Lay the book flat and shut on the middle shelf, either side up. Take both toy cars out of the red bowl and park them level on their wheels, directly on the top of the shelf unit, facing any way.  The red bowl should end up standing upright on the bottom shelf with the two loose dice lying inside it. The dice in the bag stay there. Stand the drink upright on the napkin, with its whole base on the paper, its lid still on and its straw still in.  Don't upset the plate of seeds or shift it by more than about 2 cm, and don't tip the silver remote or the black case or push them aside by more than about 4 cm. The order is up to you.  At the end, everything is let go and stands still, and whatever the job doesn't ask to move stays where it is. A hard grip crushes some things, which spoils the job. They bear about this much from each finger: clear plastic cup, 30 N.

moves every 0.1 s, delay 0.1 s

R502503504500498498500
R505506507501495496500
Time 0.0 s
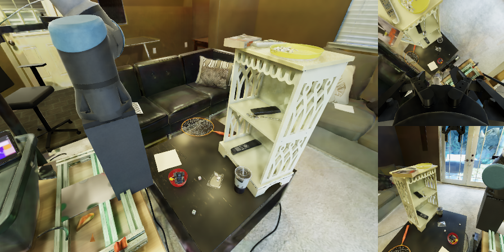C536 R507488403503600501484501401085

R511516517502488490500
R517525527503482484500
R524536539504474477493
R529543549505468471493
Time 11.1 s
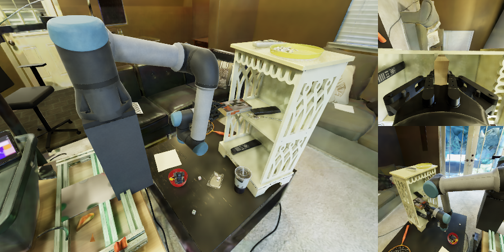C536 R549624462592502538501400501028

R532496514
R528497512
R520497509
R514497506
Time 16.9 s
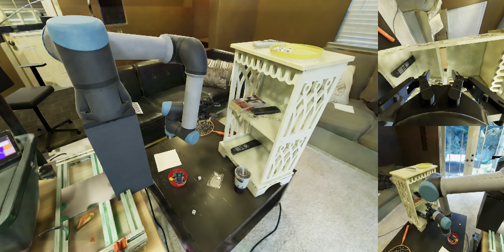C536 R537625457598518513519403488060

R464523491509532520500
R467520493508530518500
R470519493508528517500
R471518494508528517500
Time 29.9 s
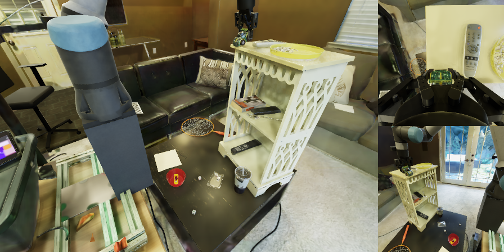C536 R568535476517598507538500407062

R537512514
R531511512
R521511508
R513510504
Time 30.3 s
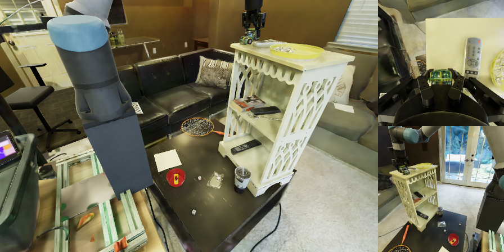C536 R577535480517598507538500407062

R507510502
R504510501
R502510500499500501514
R502509500499500501514
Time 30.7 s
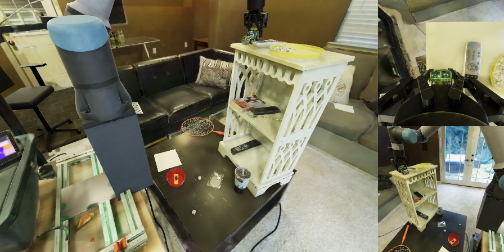C536 R579536481517598507538500407062

R501509500499500501514
R501507499499500501514
R500504499500500500512
hold
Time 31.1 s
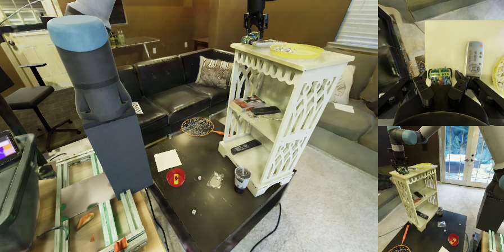C536 R579538481516599507538500407076

hold
R500499500
hold
hold
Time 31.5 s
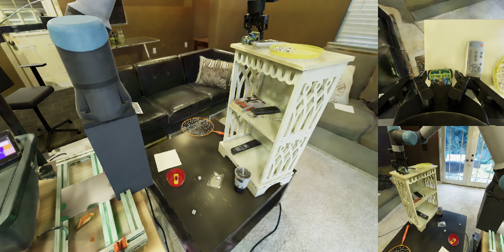C536 R579538481516598507538500407076

hold
hold
hold
R500498500
R500498500
R500498500
R500498500
R500498500
R500498500
R500498500
R500498500
R500498500
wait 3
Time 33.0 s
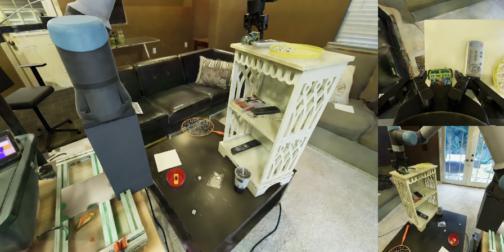C536 R579538481516598507538500407076

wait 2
R500495500
R499489500
R497473499
R496458498
R489450495
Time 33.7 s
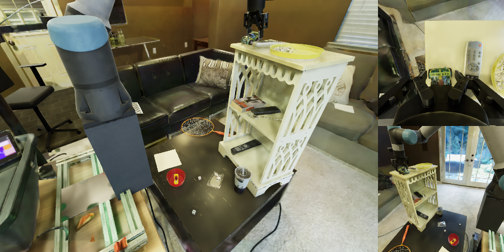C536 R579536481516598507538500407076

R482448493
R465459486
R450471480
R428485471
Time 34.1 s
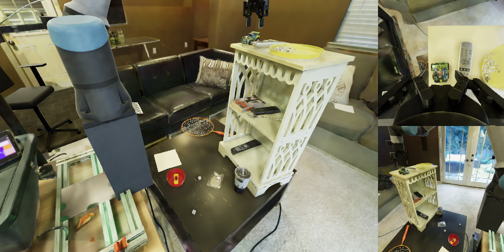C536 R575524479516598507538500407076

R411496464499499500500
R404511461499496501500
R401525460498493502500
R407549462497487503492
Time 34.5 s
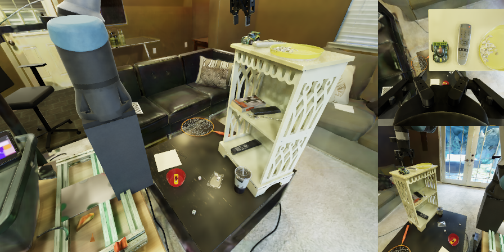C536 R556522471516598507539500408076

R414570464495481505492
R422591467494475506485
R429606469493471507485
R433616470493468508484
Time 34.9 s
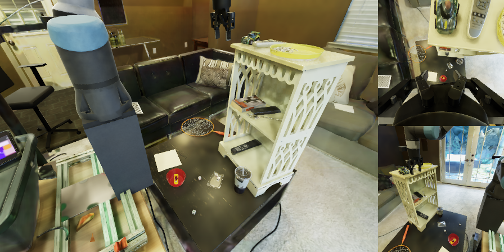C536 R535537462512599505551498414069

R435623471492467509486
R436628470492467509485
R437631469492467509487
R439632468492469508485
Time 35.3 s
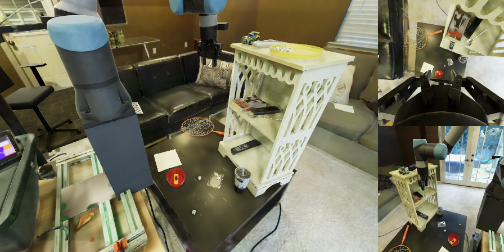C536 R521564455505600502572497431054

R441632467492470507486
R445631466493472506492
R447630466493474506493
R450630465494476505500
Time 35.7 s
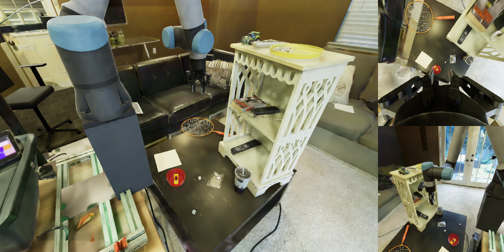C536 R508595448501600496587498451041

R453630464495478504500
R455630463496480503500
R457630462496481503500
R458630462496482502500
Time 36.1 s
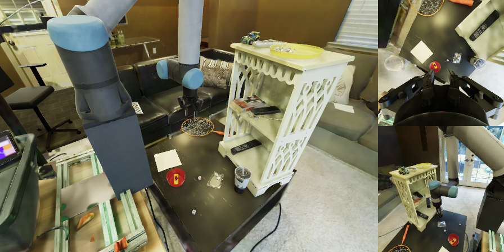C536 R498625440499600493595499468040

R459630461496483502500
R459631461496483502500
R459631460497484501500
R460627461497484501500
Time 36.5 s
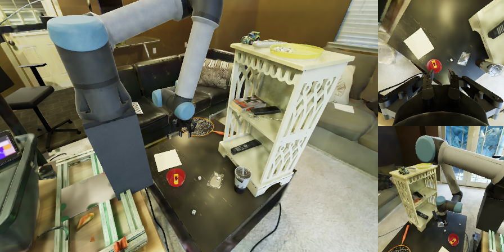C536 R490655432500599490598499482040

R461623462497485501500
R463612464497486501500
R466602467497487502500
R470586471497489502500
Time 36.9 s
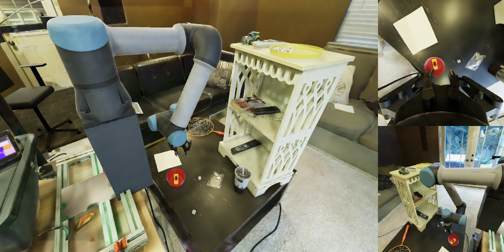C536 R482684425501599488600498495040

R474573475498491502500
R478556480498493501500
R482542484499495501500
R486528488499497501500
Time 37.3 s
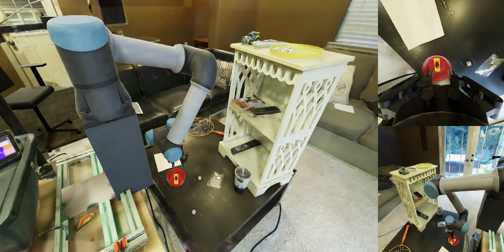C536 R478701420501599487600499503040

R489518491
R491511492
R492508493
R492506494
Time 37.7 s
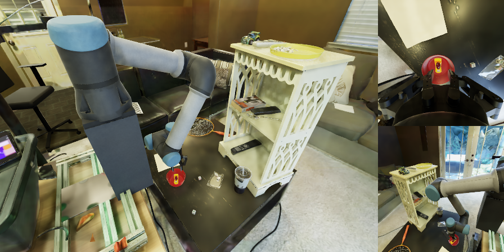C536 R476705419502599487600499505040

R493505495
R494503496
R496502498
hold
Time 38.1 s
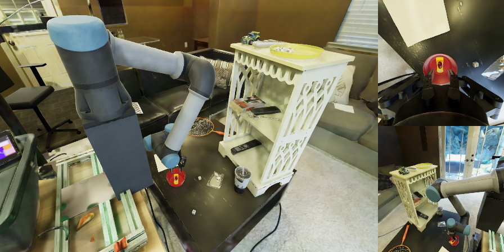C536 R475707417501599486600500505040

hold
R501499501
R502498501
R502498501
R502499501
R502499501
R502499501
R502499501
R502499501
R502499501
R502499502
R502499502
R502499502
R501499501
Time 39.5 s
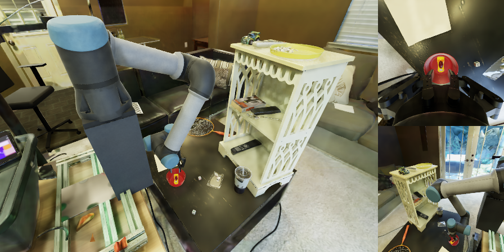C536 R474707417501599486600500505040

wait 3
R500506499502500500500
R500511498504499500500
R499522496509499500500
R497533493512499501500
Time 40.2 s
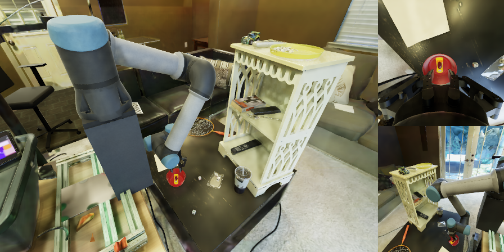C536 R475707418501599488600499505040

R495536492512499501500
R494536492510499501500
R493534493507499501500
R492532494504499501500
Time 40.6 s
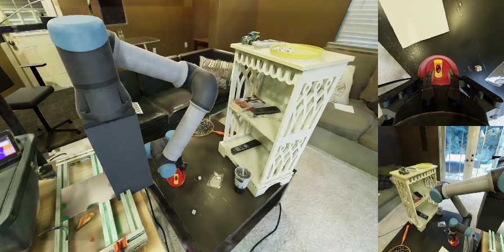C536 R476714417501600497600499506040

R492528495
R492525495
R492519496
R491514496
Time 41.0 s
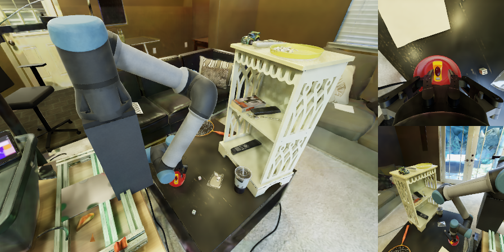C536 R477720417502600500600498506040

R491510496
R491507495
R491505495
R491505495
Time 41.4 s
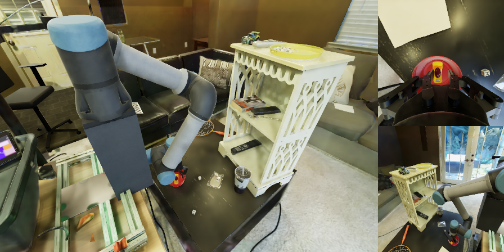C536 R477722417502600501600498506040

R492504496499500502460
R493503497499500501460
R496502498500500501460
R498500499
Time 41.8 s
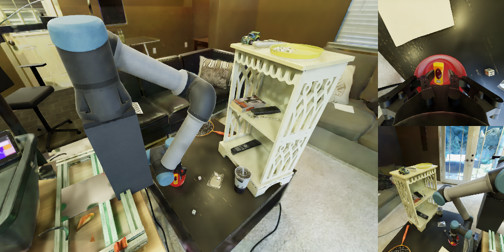C536 R475723416500600500600500506034

R500499500500500500472
R501496500500500500478
R502494501500500500490
R500500500
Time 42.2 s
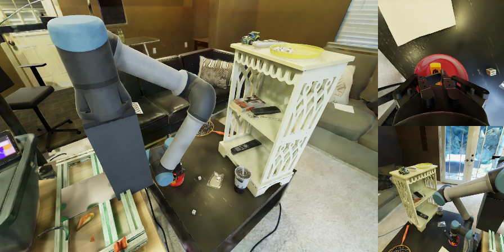C536 R474723415500600500600500506000

R500500500
hold
hold
R502499501
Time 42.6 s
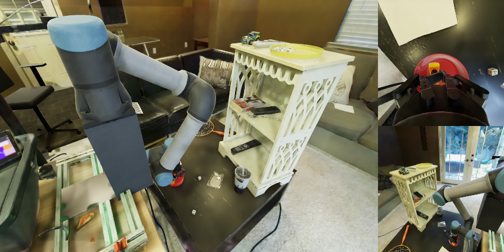C536 R473723415499600500600501506000

R503499501
R503499501
R503493501
R502486501
R501478502498500499514
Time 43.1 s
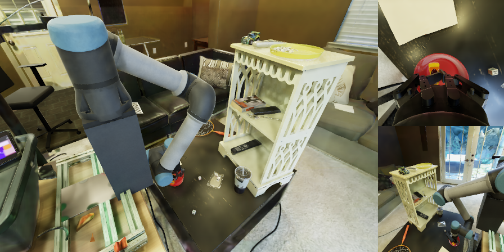C536 R473723415499600500600501506000

R501471503496500499512
R500468504492500499530
R500467505490500498530
R500470505489500498530
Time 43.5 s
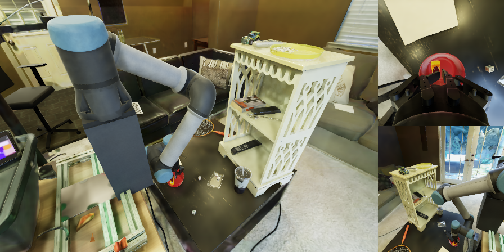C536 R471718414499600496600501506012

R500474505490500498528
R501481505493500498516
R503486504495500499510
R504491504
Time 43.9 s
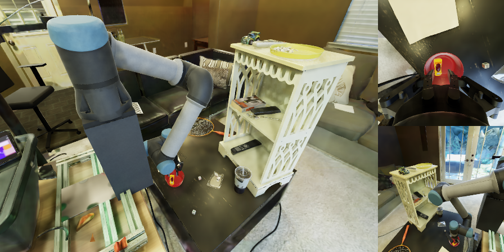C536 R470712415500599488600500506039

R505494504
R505495504
R506496504
R505496504
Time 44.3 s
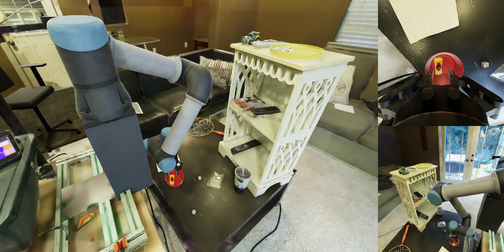C536 R470711415500599486600500506040

R504497503
R503499502
hold
hold
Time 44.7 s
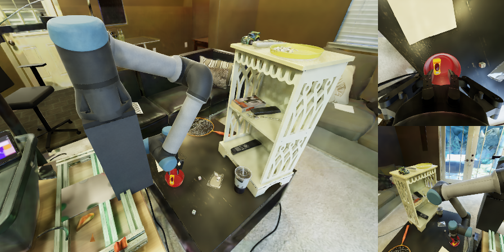C536 R471710416501599486600500506040

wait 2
R499502499
R499503499
R498504499
R497504498
R496505498500500501500
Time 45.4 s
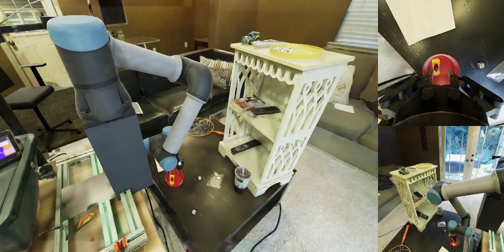C536 R472710416501599486600499506040

R495506497
R494506496
R493506495500500503500
R493507495
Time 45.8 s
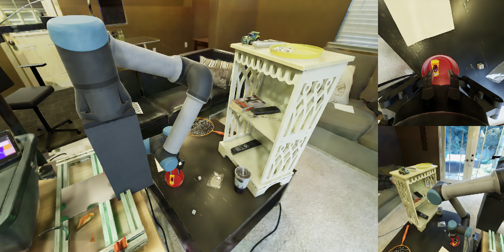C536 R473711417502599487600499506040

R492507494
R492507494
R492507494
R492507494499500502500
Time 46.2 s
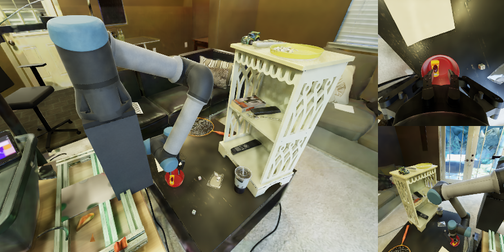C536 R473712417500599487600501506040

R492507495
R492507495
R492507495499500503500
R492507495
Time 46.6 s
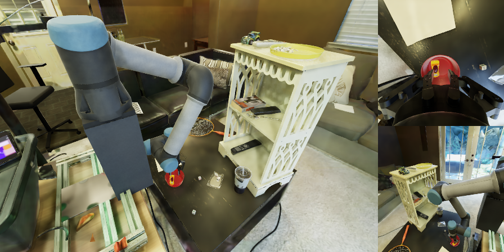C536 R472713416500599487600501506040

R492507494499500503500
R492507494
R492507494
R492507494
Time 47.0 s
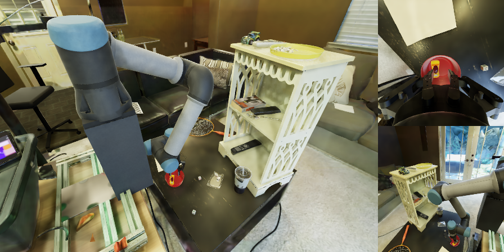C536 R472714416498599487600503507040

R492507495499501502500
R492507495
R492506495
R491506494499500503500
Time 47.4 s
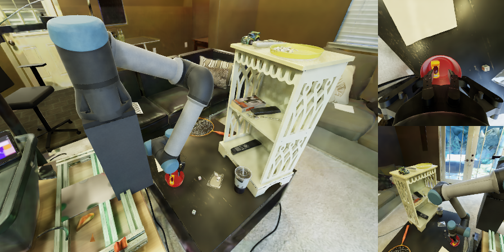C536 R472715416498599487600503506040

R491506494
R491507494
R492507494
R492507495
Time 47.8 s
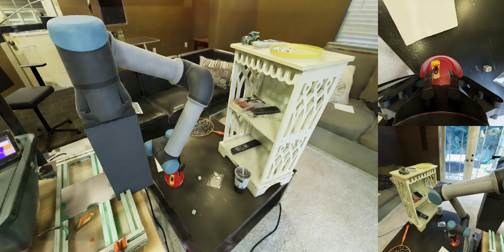C536 R472716416497599486600504506040

R492507495
R492507495500501502500
R492507495
R491507494
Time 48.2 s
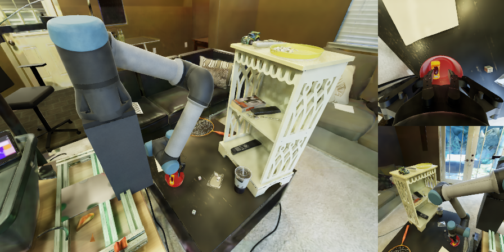C536 R472717416496599486600505506040

R491507494
R491507494
R492507494
R492507495
